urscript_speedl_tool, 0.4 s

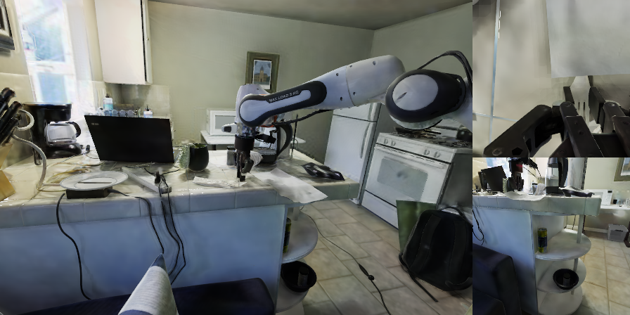R 33 324 839, -4 100 0, 42 2 -91, 23. Camera 337, 1 28 96, 100 -5 0

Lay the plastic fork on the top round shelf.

speedl(in_tool([-0.065, -0.077, -0.022, 0.22, -0.24, -0.04]), a=5)
rq_move(254)
